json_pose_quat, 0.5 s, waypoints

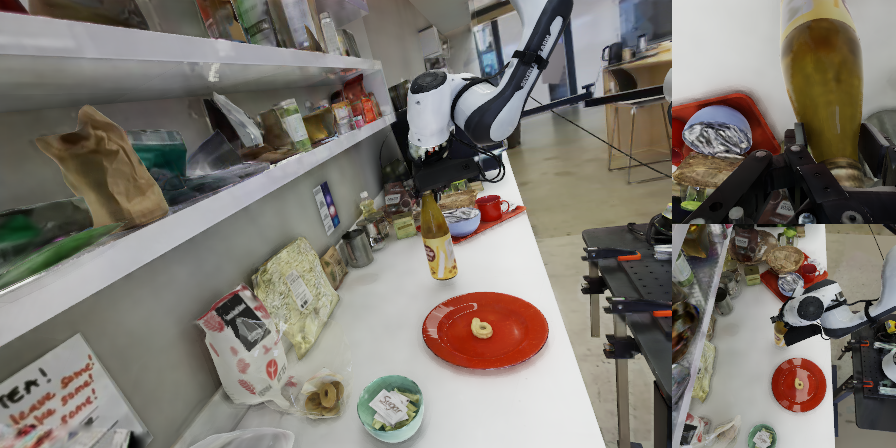R 546 -111 261, 25 -45 -86, 88 47 1, 43. Camera 346 746 537, 48 -83 -29, -87 -40 -31
{"arm": {"position": [0.546, -0.111, 0.261], "rotation": [0.233, 0.497, 0.825, -0.135], "gripper": 0.043}}

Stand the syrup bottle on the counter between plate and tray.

{"arm": {"position": [0.548, -0.112, 0.257], "rotation": [0.232, 0.493, 0.827, -0.138], "gripper": 0.003}}
